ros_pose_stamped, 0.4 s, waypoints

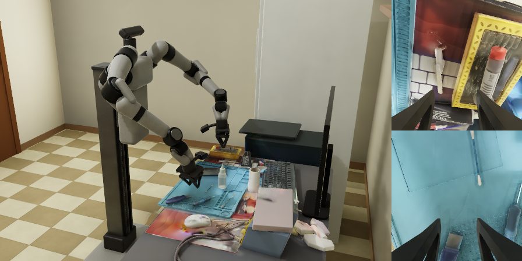R 394 -258 56, 8 33 -94, 96 -28 -2, 38. L 409 145 87, 9 2 -100, -25 97 0, 45. Camera 900 -1663 843, -31 89 -34, 94 33 0
right_pose: {position: {x: 0.3935, y: -0.2578, z: 0.0558}, orientation: {x: -0.790, y: -0.588, z: -0.135, w: 0.110}}
right_gripper: {position: 0.0382}
left_pose: {position: {x: 0.4093, y: 0.1445, z: 0.0870}, orientation: {x: -0.123, y: 0.991, z: 0.007, w: 0.047}}
left_gripper: {position: 0.0449}

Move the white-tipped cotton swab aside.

right_pose: {position: {x: 0.4333, y: -0.2054, z: 0.0612}, orientation: {x: -0.735, y: -0.655, z: -0.129, w: 0.117}}
right_gripper: {position: 0.0391}
left_pose: {position: {x: 0.4062, y: 0.0924, z: 0.0839}, orientation: {x: -0.144, y: 0.986, z: 0.014, w: 0.081}}
left_gripper: {position: 0.0451}
